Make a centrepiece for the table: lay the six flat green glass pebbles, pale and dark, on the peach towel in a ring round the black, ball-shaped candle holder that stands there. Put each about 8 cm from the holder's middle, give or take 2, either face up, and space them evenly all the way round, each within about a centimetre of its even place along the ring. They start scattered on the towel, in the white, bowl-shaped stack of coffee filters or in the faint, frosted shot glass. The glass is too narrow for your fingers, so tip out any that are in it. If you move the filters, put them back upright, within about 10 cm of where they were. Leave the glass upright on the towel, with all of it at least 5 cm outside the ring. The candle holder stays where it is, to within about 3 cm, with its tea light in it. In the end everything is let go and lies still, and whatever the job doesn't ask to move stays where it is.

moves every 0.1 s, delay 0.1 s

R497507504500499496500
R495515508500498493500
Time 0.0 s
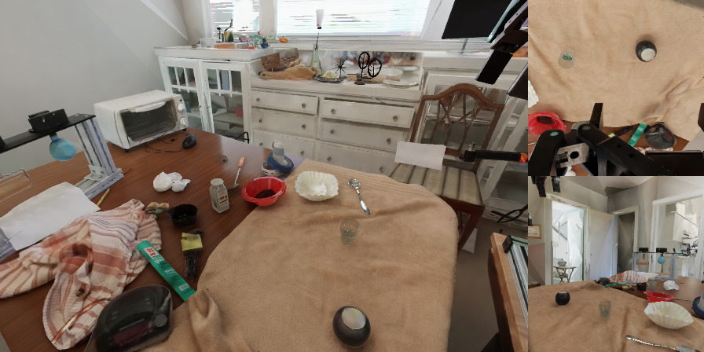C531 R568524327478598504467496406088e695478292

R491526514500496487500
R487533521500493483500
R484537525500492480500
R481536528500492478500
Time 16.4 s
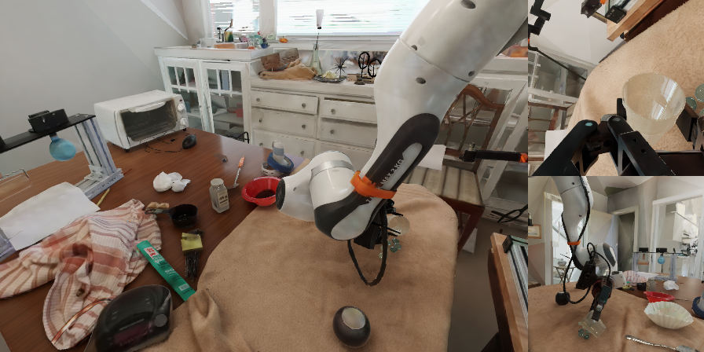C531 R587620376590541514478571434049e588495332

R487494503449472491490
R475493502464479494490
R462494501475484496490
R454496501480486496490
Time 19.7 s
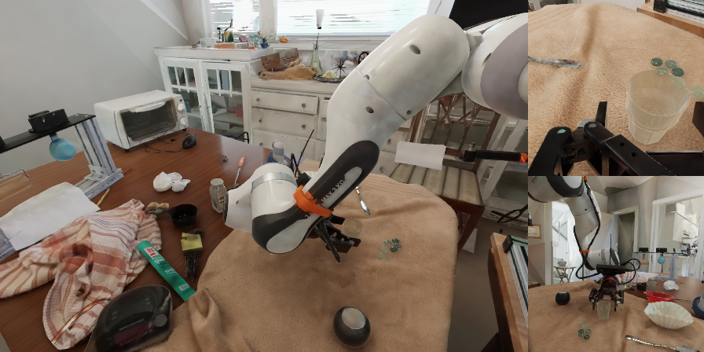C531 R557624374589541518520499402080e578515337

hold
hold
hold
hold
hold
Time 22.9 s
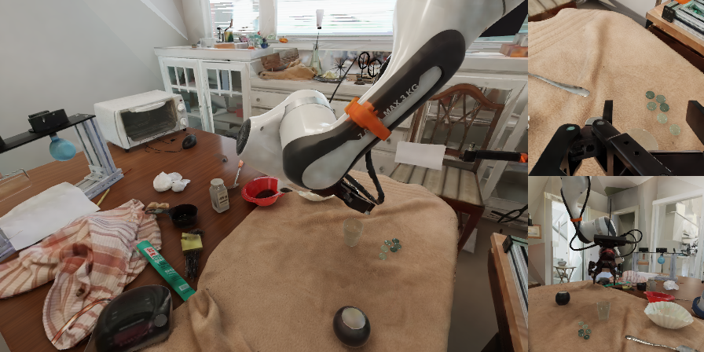C531 R561599375575563521532494405069e600483332

R531512498486484520492
R530511498486484521495
R528510498486484521492
R527510497486483521500
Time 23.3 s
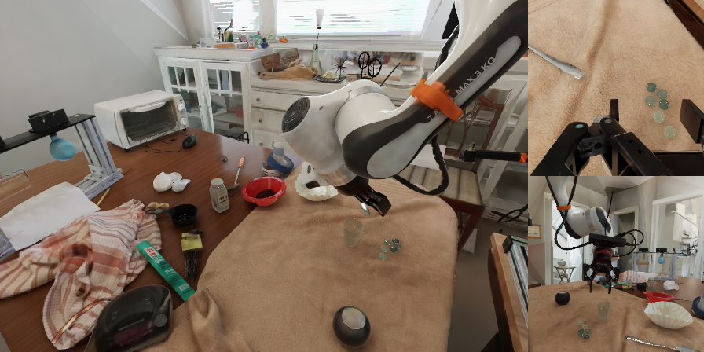C531 R569605374556580520546490412060e615472329

R526510497487484521493
R526510497487484521500
R525510497486485521492
R524509497486485521495
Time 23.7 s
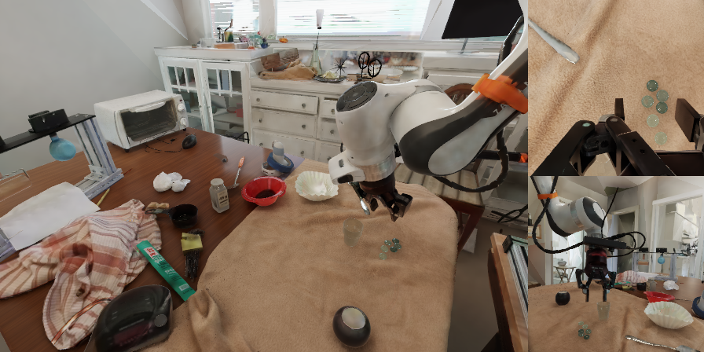C531 R576610373535592517561491421051e629466326

R523510498486485522492
R522511499486485522500
R519512501488487519493
R515512502491489516500
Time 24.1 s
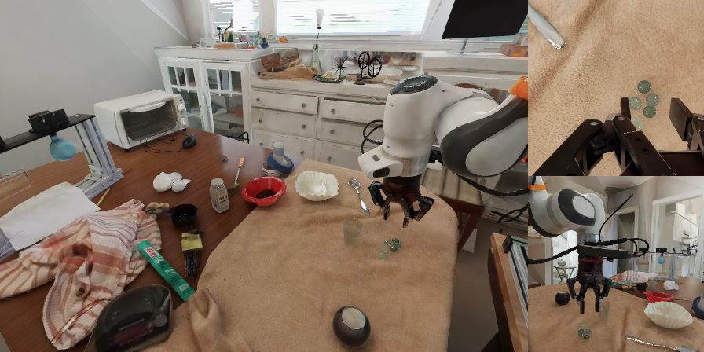C531 R583615372513599506572495430042e637464323

R509511504493490513500
R505508504495492509500
R501507506497494506500
R498507507499496503500
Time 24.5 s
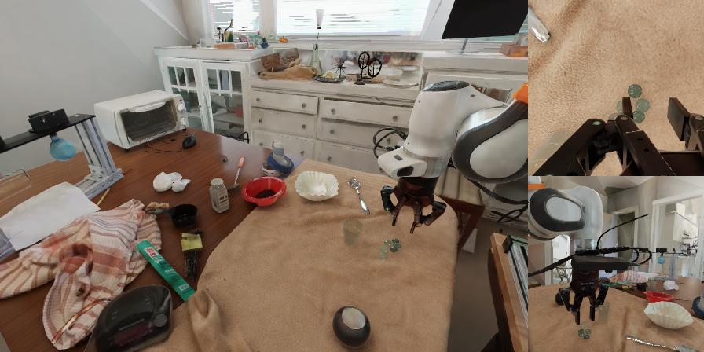C531 R587619371502600501576499435039e640464324

R497508508499497502500
R496510508499497501500
R496512508
R496512509
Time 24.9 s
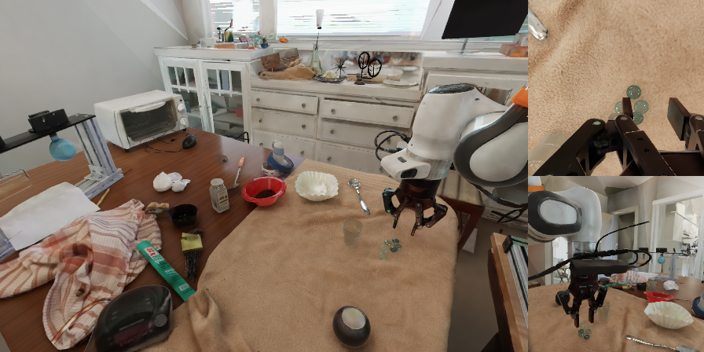C531 R587620370501600501577500436039e639464324

R496509509
R496506509
R496504510
R495502510
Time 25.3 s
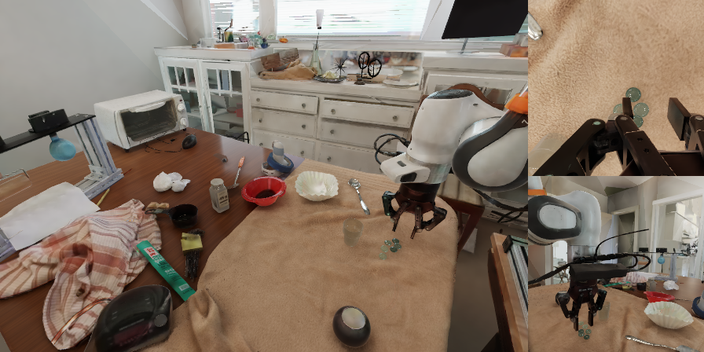C531 R587622370501600500577500436039e637464326

R495502510
R495502509
R495502508
R496502505
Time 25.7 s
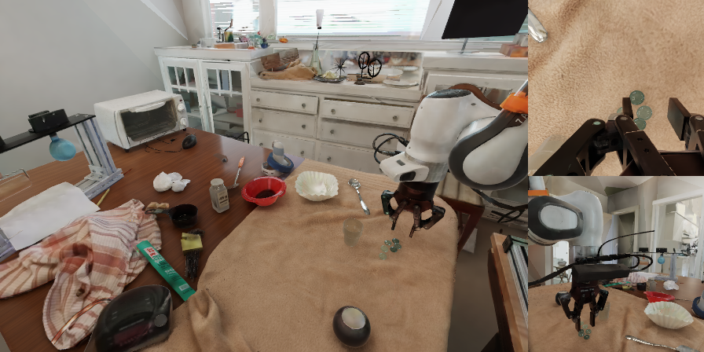C531 R587622372500600500578500437039e636465327

R498501502
hold
R500499498
R500498498
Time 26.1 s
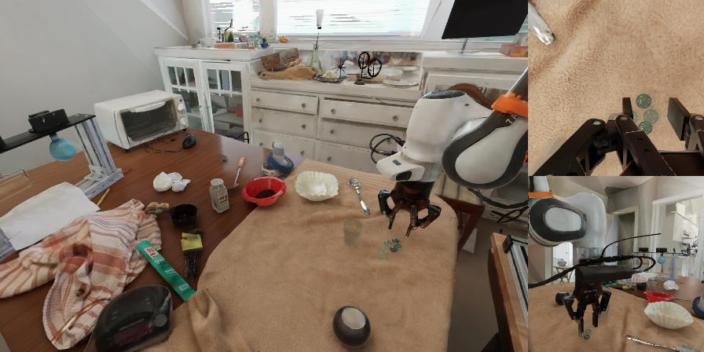C531 R586623373500600500578500438039e635465328

R500498498
R501498498
R501498499
R501498499
R501498499
R501498499
R501505498500501500491
R501510498500501500491
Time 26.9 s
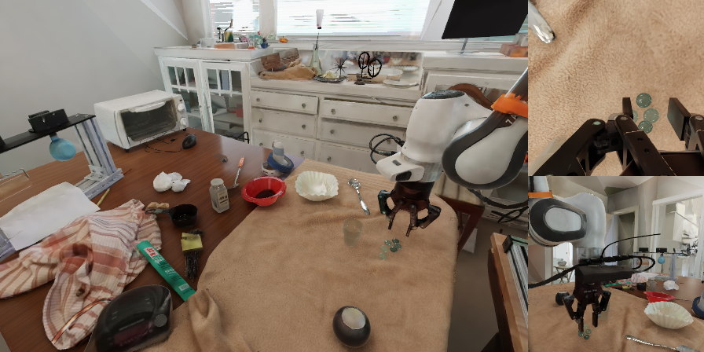C531 R586623373500600500578500438037e634465328

R501513497500501500494
R500516498
R499517499
R498517499
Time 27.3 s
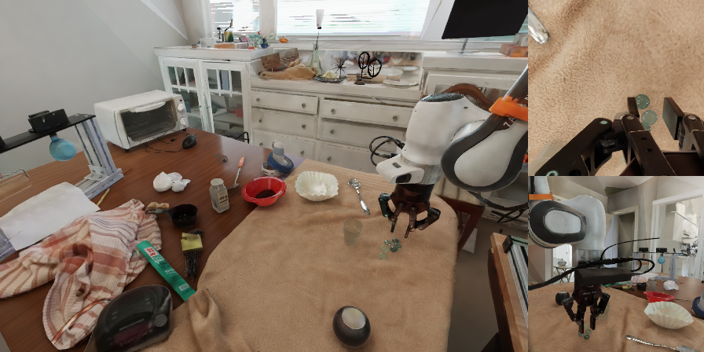C531 R587625372501600499578499438030e633466329

R498515500
R498514500
R497513501
R497512501
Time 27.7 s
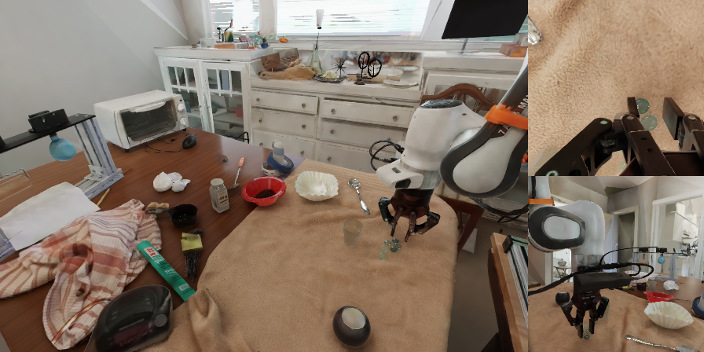C531 R587628372501600499578499437030e631467331

R496511502
R496509502
R496507502
R496506502
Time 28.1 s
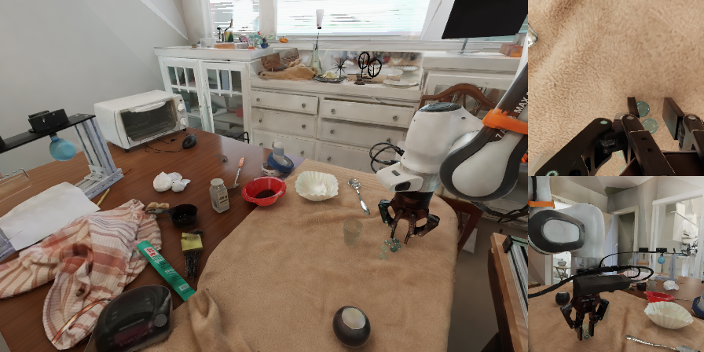C531 R587629372501600499578499437030e629468332

R496506502
R496505501
R497504501
R498503500
